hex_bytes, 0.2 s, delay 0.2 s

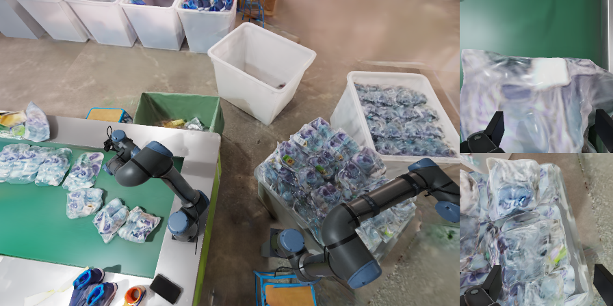R 915 938 249, 23 97 12, 46 0 -89, 88. L -750 1322 682, -34 94 2, 6 0 100, 87. Camera 1428, 0 88 48, 100 0 0

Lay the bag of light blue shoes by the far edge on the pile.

8008008008008008000008067C987B8037FB7EE5E1
